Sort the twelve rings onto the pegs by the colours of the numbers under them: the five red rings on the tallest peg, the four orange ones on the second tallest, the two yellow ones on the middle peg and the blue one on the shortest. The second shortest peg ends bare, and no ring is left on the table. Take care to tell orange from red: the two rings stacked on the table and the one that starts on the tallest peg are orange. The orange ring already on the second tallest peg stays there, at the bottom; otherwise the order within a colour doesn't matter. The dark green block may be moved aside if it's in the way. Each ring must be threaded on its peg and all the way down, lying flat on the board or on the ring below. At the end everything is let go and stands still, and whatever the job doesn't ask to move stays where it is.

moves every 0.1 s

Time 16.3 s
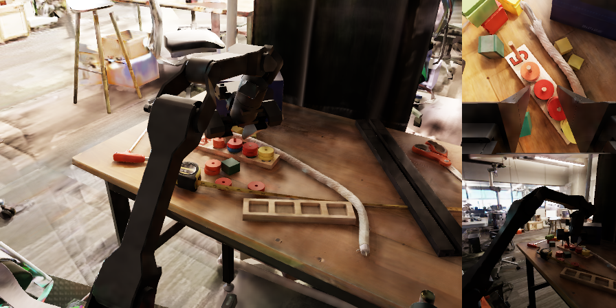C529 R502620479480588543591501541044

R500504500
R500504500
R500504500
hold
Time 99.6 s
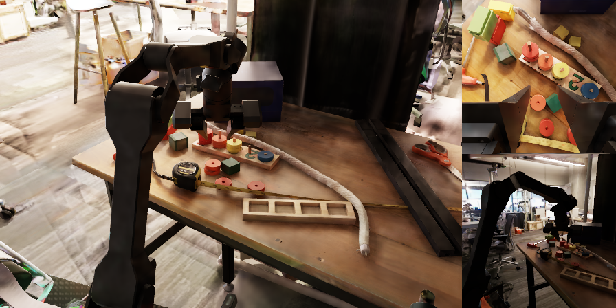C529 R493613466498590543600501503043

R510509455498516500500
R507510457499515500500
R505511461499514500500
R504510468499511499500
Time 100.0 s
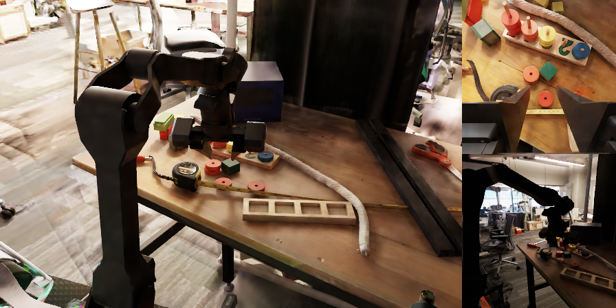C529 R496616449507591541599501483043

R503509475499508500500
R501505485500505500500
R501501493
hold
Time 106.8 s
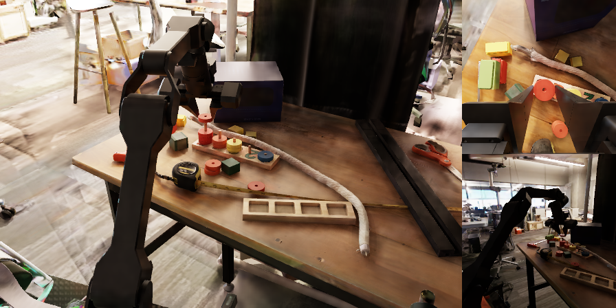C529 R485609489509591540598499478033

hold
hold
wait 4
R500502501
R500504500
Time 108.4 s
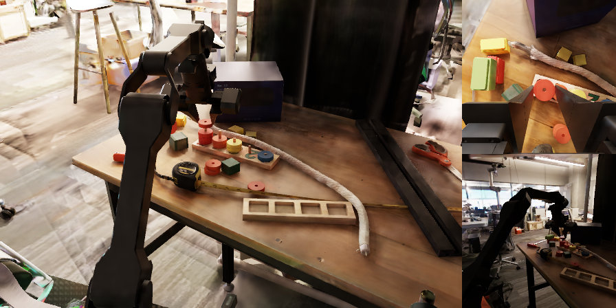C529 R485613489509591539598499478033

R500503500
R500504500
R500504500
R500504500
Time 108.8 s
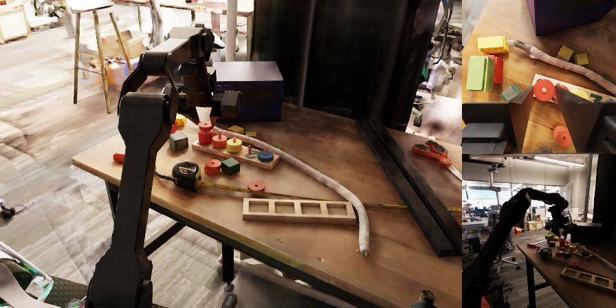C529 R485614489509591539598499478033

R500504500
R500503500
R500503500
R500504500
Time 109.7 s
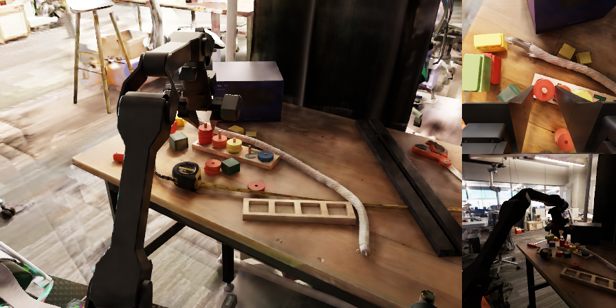C529 R485616488509591540598499478034

R500500500501499500512
R499500500500500501507
hold
hold
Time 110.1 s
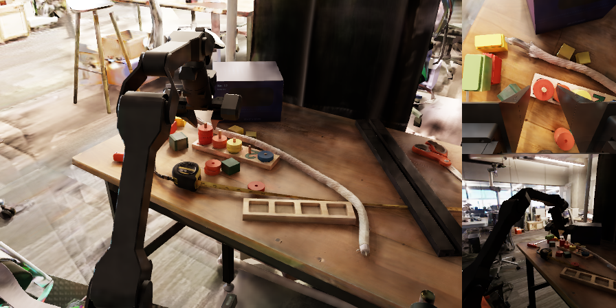C529 R485616488509591540598500478043

hold
hold
hold
R500492499
R501483498
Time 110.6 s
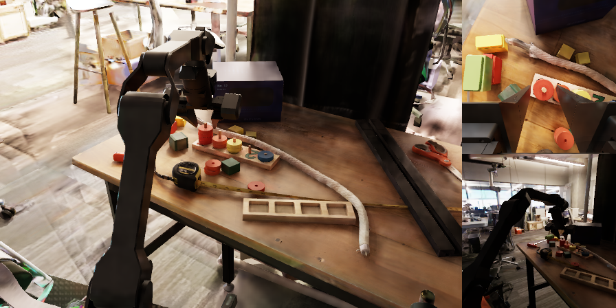C529 R485614488509591540598500478043

R504480494
R506482490500499499500
R504491493
R501496497
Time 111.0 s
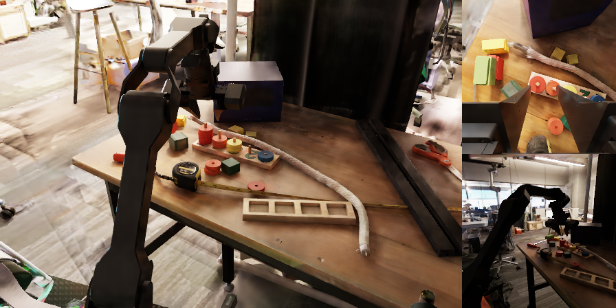C529 R487609486509591540598499479043

hold
hold
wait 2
R503500498
R511501491500499500500
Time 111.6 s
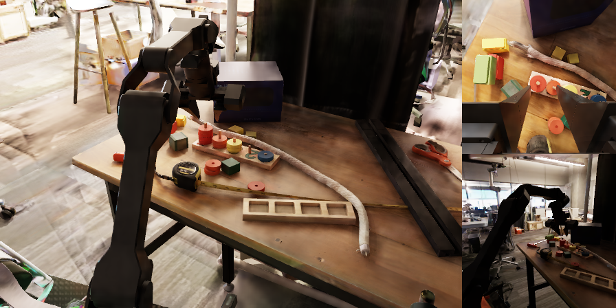C529 R487609485509591540598499479043

R522502482499498500500
R531504472499497500500
R536506463499497500500
R536509456499496500500
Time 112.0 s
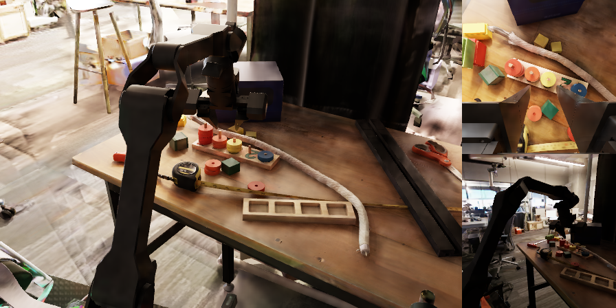C529 R500610473507592539598500482043

R533510451499496500500
R530513448500496500500
R523513449500496500500
R518514452500497500500
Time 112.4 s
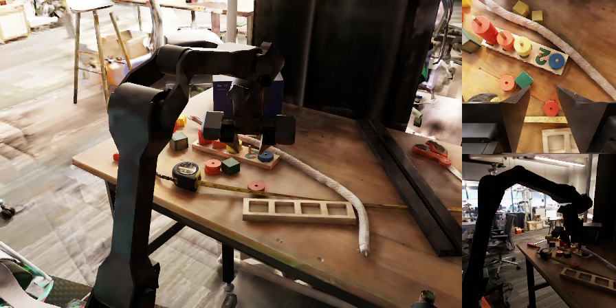C529 R511615452505592539599500487043

R512512459501497499500
R507510469
R503507481
R500503492
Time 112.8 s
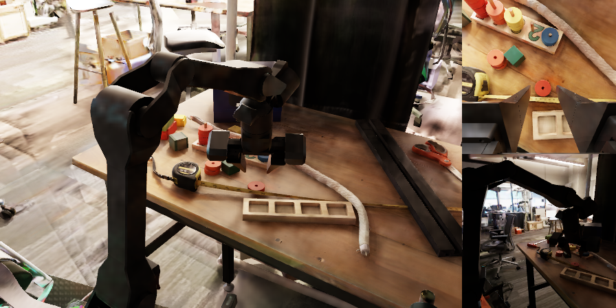C529 R514618441504591540599500490043

hold
hold
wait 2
R500503501
R501506501
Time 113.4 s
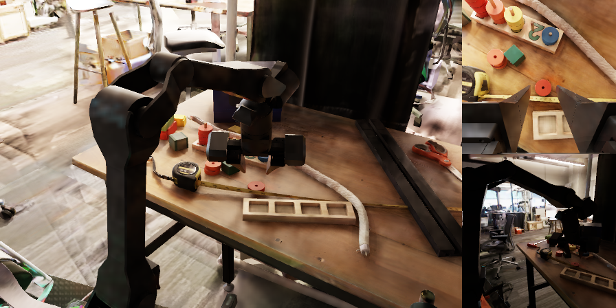C529 R513618441504591541599500490043

R500507501
R501508501
R501507501
R500507500
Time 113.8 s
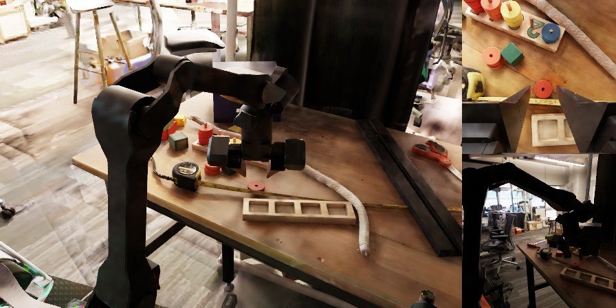C529 R514621441504591541599500490043

R500505500
R500504501
R500505500
R500506500
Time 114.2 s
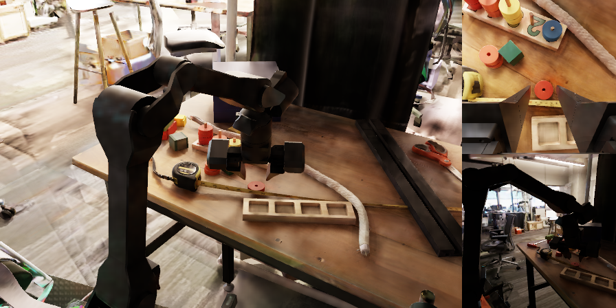C529 R513623441504591541599500490043

R500505500
R500505500
R500503500
R500503500
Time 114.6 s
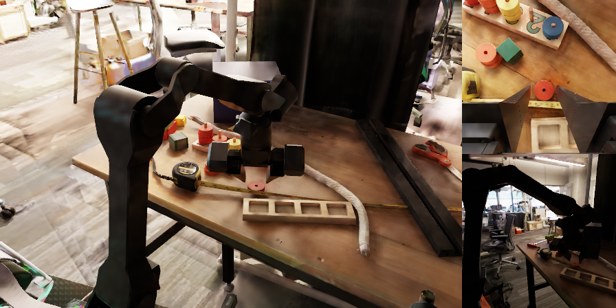C529 R513624441504591541599500490043

R500504500
R500505500
R500505500
R500505500
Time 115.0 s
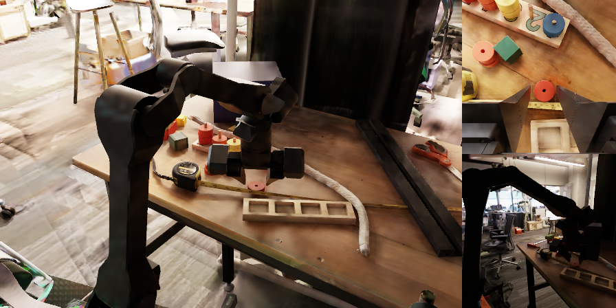C529 R513626441504591541599500490043

R501504499
hold
hold
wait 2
R500500501500500500484
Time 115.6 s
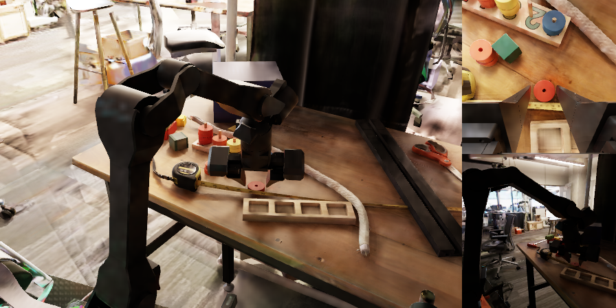C529 R514627441504591541599500490038

R500500501500499500484
R500500500500500500493
R500500500500500500494
R500500500500500500494
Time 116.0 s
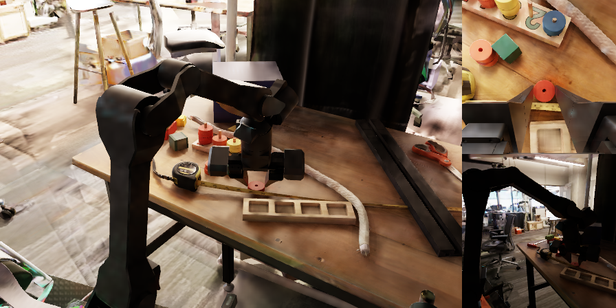C529 R514627441504591541600500490033

R500500500500500500495
R500499501500500500505
R501496504
R501489503
R501483502
R499481503
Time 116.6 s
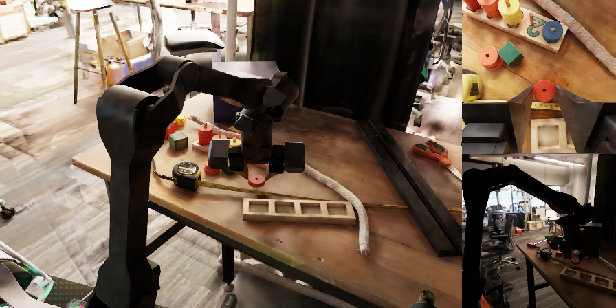C529 R514622442504591540600500490033

R497481505
R495484508
R493485511
R495491507
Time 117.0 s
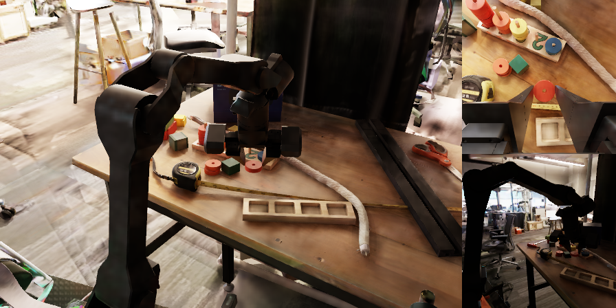C529 R512616446504591541600500490033

R498498502
hold
hold
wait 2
R500498504
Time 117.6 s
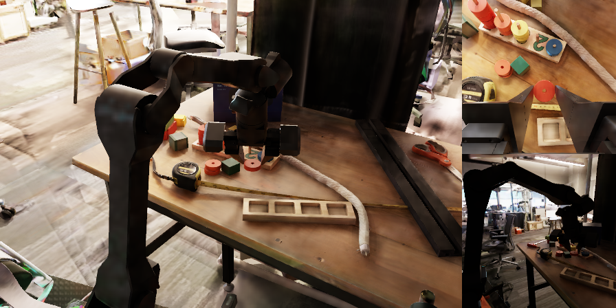C529 R512616446504591541600500490033

R498496513500501500500
R494492525
R490489536
R485488544500502501500
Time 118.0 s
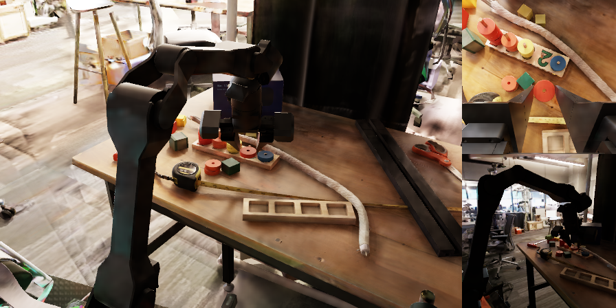C529 R509613457505591540599500489033

R479487549
R473488550500502500500
R468491548500502500500
R465493544
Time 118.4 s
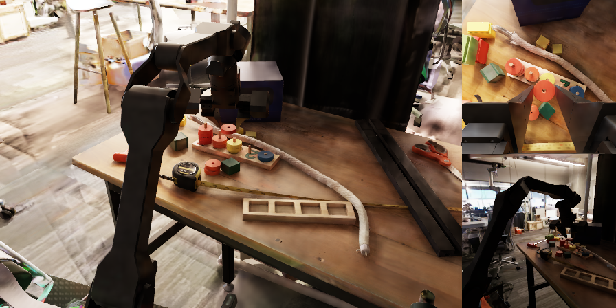C529 R497609477505591540599500487033

R465496537500502500500
R468497530501502500500
R476498522
R485499512
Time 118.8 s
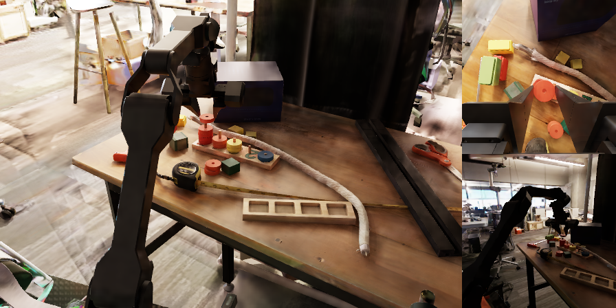C529 R485608488506591541599500485033

R494500505
hold
hold
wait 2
R500502500
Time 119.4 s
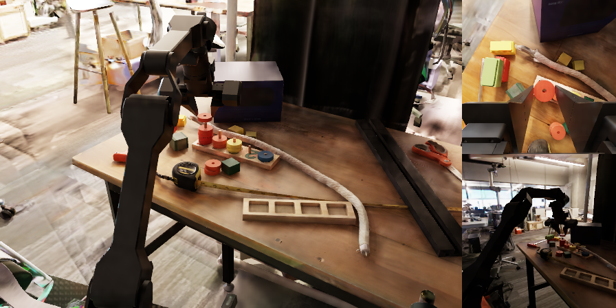C529 R484608489506591541599500485033

R501504499
R501505499
R500503500
R500502500
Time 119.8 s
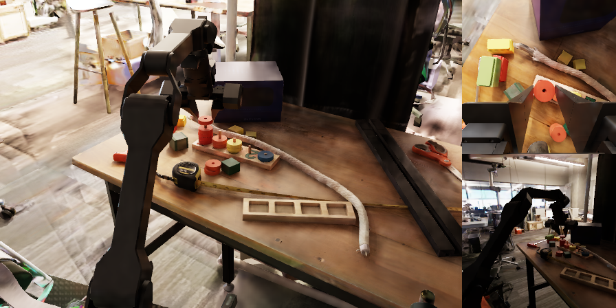C529 R485610489506591540599500485033

R500503500
R500504500
R500505500
R500504499
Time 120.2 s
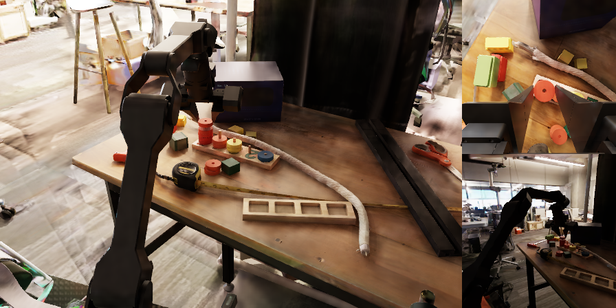C529 R485612489506591540599500485033

R500504500
R499504500500498500500
R500503500500495500500
R500503500500493500500
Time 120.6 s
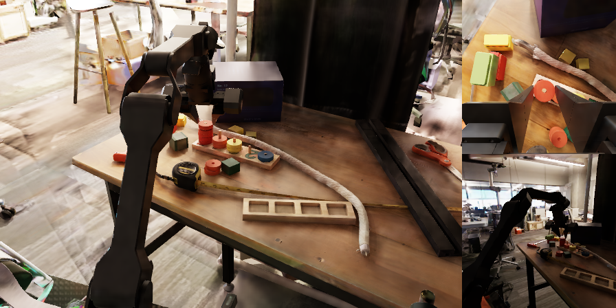C529 R485613489505591540599500489033

R500502500500496500500
hold
hold
hold
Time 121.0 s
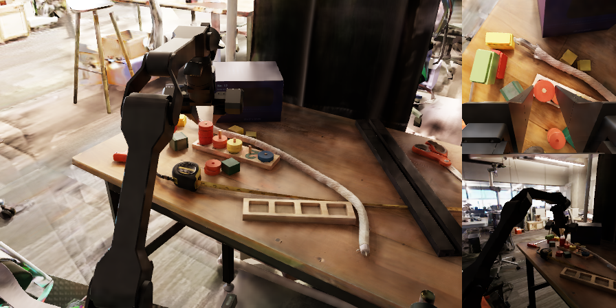C529 R485614489504591541600500491033

R500500499500500500514
R500500499500500500512
R500500500500500500507
hold
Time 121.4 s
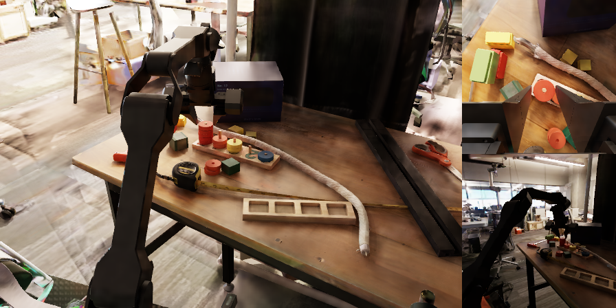C529 R485614489504591541600500491041

hold
hold
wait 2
R500493499
R500486499
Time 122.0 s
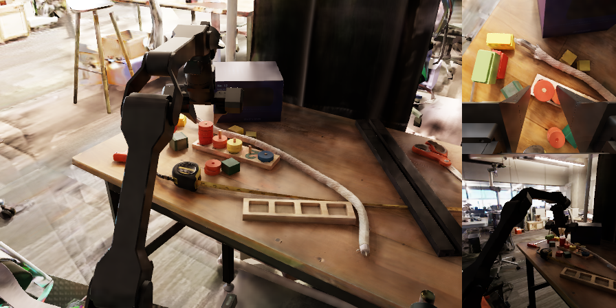C529 R485612489504591541600500491043

R501485495500504500500
R502487492501508500500
R501493494500506500500
R500497498
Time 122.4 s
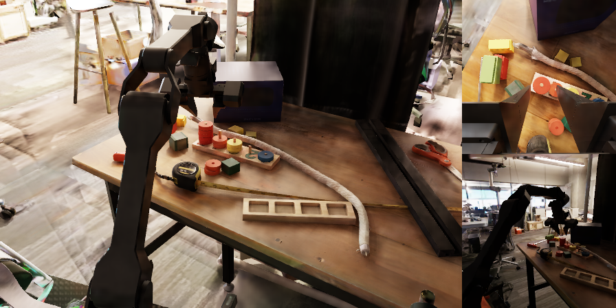C529 R485607487507591541599500483043

hold
hold
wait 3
R501501499500501500500
R501502496499505501500
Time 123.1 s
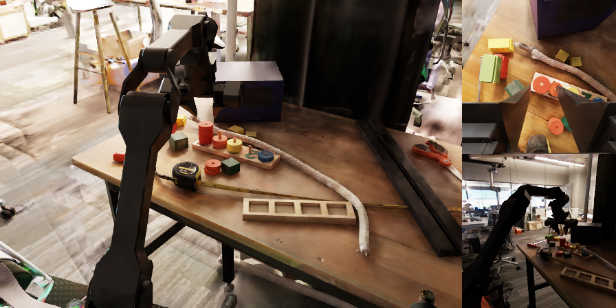C529 R485608486507591540599500483043

R502504491498511501500
R504504486498517501500
R504506482498521501500
R505507478499524501500
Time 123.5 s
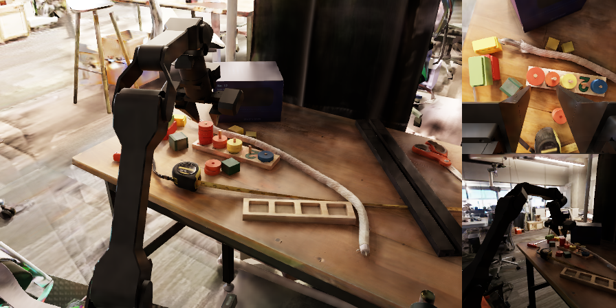C529 R487610480515593535592500460043

R505508475499526501500
R506508473500528500500
R506507472501528499500
R506508472501527498500
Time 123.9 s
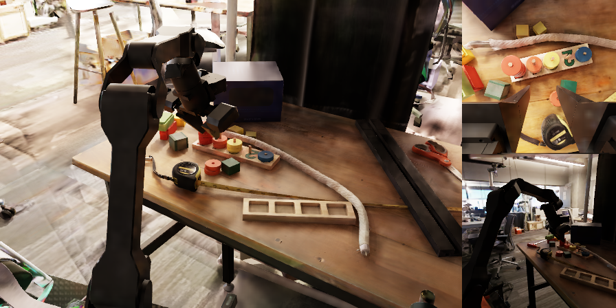C529 R489613470529592526570498429043

R505507474502524498500
R505506475503521497500
R504504479503518498500
R503503484503514498500
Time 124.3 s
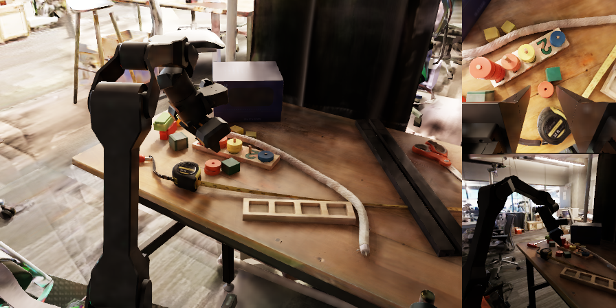C529 R491615461539590519548499412043

R502502490502508499500
R501501496501503499500
hold
hold
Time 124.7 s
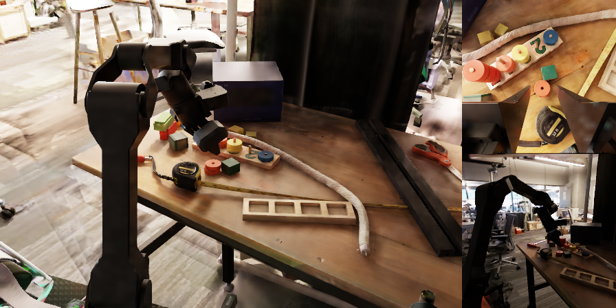C529 R491615459541589519543499410043

hold
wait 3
R500504500
R501507501
R500508501
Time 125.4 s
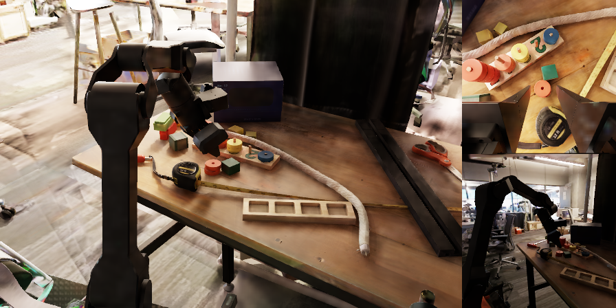C529 R491616459541589519544500410043

R500507501
R500507501
R499507501
R499506500
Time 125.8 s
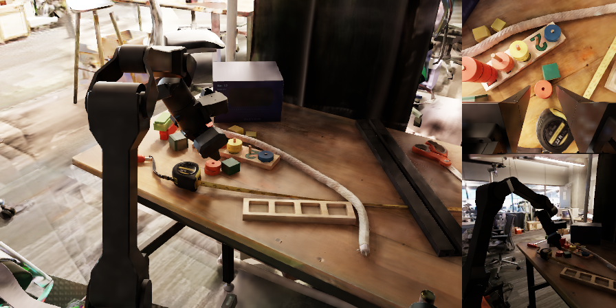C529 R491619459541589519544500410043

R500506500
R501505500
R500505500
R500506500
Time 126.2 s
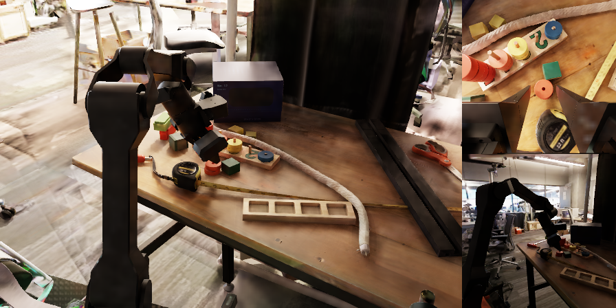C529 R491621459541589519544500410043

R500505500
R500504501
R500504500
R500504500
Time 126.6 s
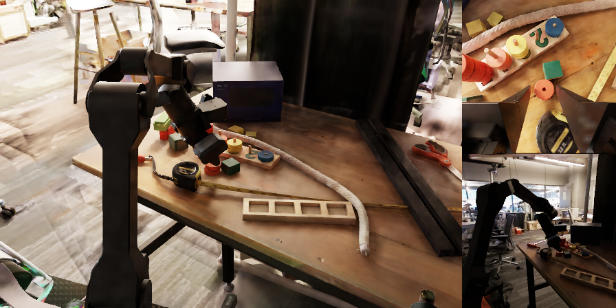C529 R491622460541589519544500410043

R500505500
R500505500
R500506500
R500504500
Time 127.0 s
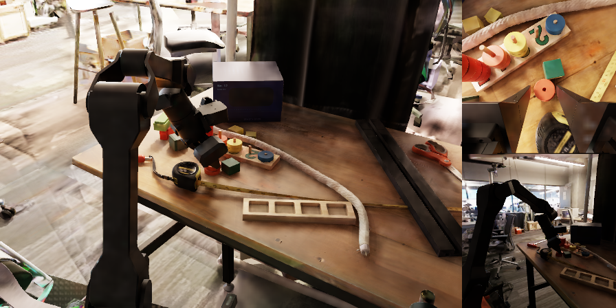C529 R491624460541589519544500410043

R500503500
hold
hold
hold
R500500499499500500484
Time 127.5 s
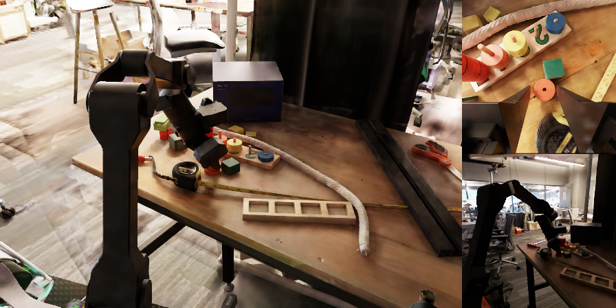C529 R491624459541589519544499410038

R500501500499500500484
R500500500500500500493
R501499500500501500494
R500500500500500500494
